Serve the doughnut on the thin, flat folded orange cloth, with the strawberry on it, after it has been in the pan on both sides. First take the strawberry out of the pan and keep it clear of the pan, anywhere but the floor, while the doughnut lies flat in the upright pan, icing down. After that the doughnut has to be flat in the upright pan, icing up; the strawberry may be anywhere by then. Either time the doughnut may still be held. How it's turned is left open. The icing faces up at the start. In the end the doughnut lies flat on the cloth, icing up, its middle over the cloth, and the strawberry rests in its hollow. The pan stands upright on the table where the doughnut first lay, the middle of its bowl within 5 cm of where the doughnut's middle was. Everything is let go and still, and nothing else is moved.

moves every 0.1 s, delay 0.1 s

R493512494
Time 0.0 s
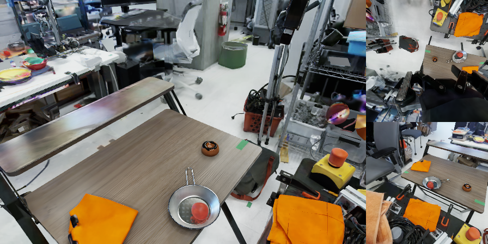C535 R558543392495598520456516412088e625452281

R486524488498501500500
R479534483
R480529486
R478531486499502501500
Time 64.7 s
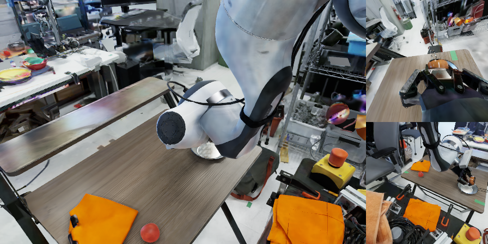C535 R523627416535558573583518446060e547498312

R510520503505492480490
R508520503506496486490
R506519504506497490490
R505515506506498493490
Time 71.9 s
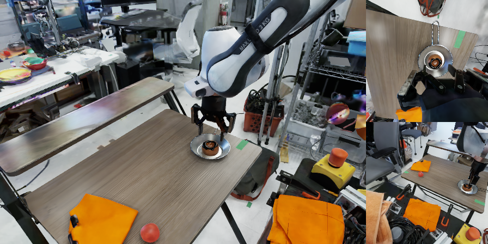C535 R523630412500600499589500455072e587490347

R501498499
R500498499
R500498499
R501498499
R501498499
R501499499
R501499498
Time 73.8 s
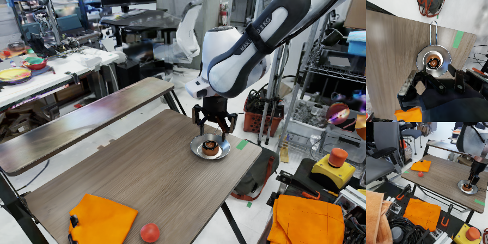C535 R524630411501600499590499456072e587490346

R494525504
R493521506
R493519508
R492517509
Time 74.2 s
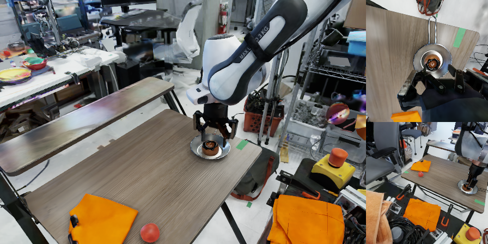C535 R525635409502600498590498456072e586492347

R491517510
R491518510
R491518510
R491515510
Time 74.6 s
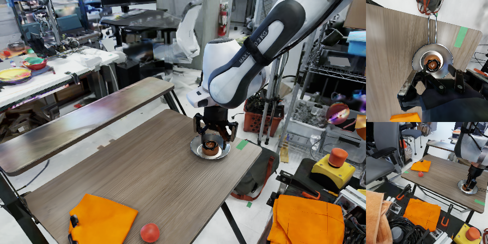C535 R525637409501600498590498456072e585493348

R491513510
R492511510
R492510510
R493510510
R493510510
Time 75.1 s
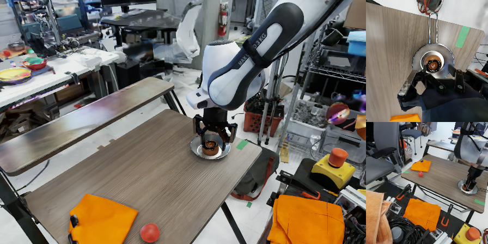C535 R525638409501600498590498456072e585494348

R494510509
R495507506
R497504504
R499500502
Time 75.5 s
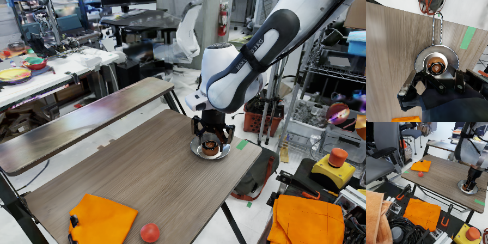C535 R523641411500600499590500456072e584497350

R500498501
R501497500
R501497499
R501498498
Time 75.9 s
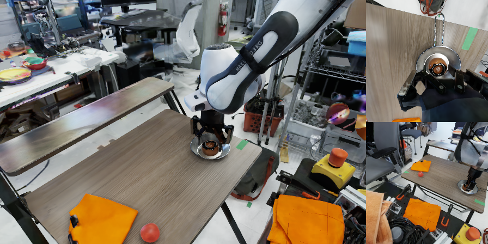C535 R523641412500600500590500455072e584498350

R501498498
R501498498
R501498498
R501498498
R501498498
R501498498500500500460
R501498498500500500460
R501498498500500500460
R501499497500500500460
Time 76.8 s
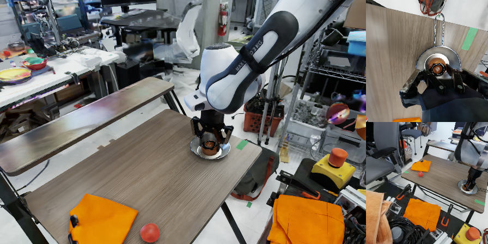C535 R522641412500600500589500455059e584498350

R502499497499500500460
R502499497499500500460
R501499498
R501499498
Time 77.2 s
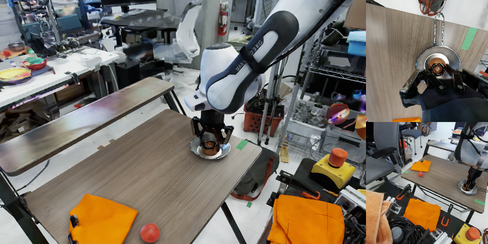C535 R523641412500600500589500455059e584497350

hold
hold
hold
hold
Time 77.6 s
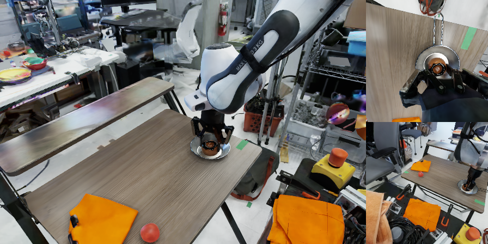C535 R523641412500600500590500455059e584497349

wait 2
R500487500
R500474500
R491459492500504500490
R483449483500508499490
R473460472499510499490
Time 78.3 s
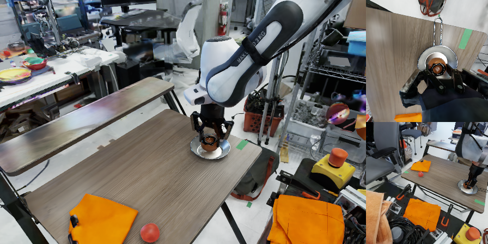C535 R521634412499600500589501454059e585494348

R467474465499510499490
R464489463499510499490
R475499473499507499490
R475503475499507499490
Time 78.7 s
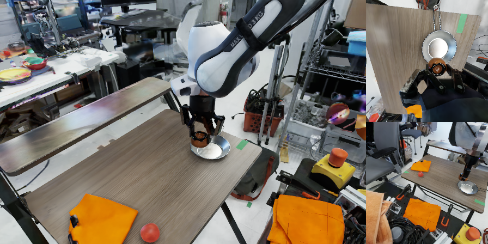C535 R512625402500600500584500446059e583487342

R474503477500508500490
R469502475500510500490
R475501481500507500490
R472501480501507500490
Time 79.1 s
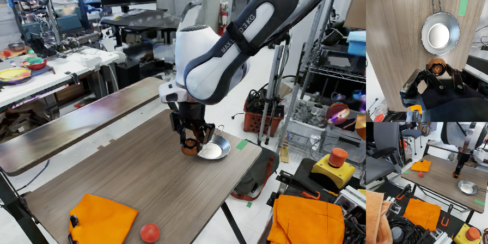C535 R504626394500600499580500440059e579487340

R471501480501508499490
R466501477501510499490
R473501484501508500490
R470500484501508500490
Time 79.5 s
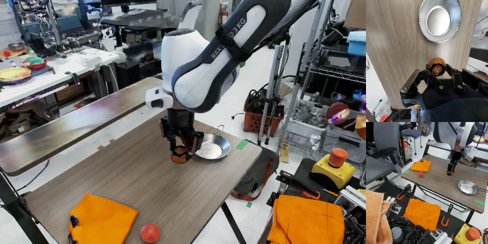C535 R496626385500600499576499435059e574487336

R468500484501508500490
R463501482501509500490
R470501487501507499490
R467503485501507499490
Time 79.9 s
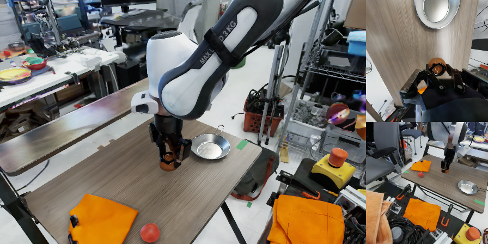C535 R489625378499600499571500429059e570487333

R465504484501508499490
R460506481501510499490
R467507487500508499490
R465508485500508499490
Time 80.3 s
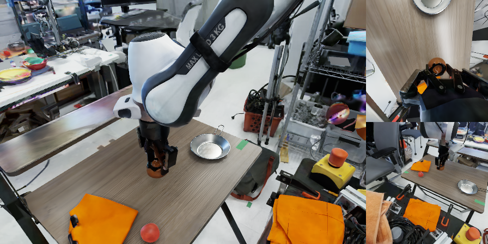C535 R481624370500600499566500425059e566487330

R463508484500508500490
R459508481500509500490
R466508486500507499490
R465508485501507499490
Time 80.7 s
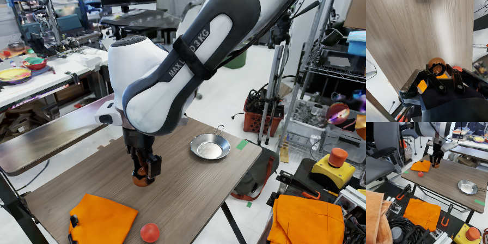C535 R471624362500600499559499420059e561490326

R462508484501508499490
R458508480501509499490
R465508485500507499490
R463509483500507500490
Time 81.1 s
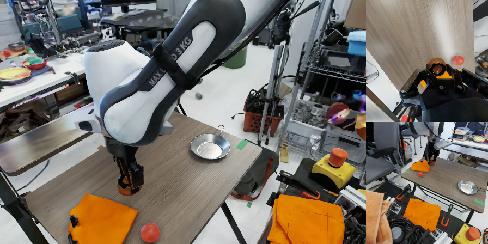C535 R463623354500600499554499416059e557492323

R462509483501508500490
R458509480501510500490
R465509485501507499490
R467516485501507499490
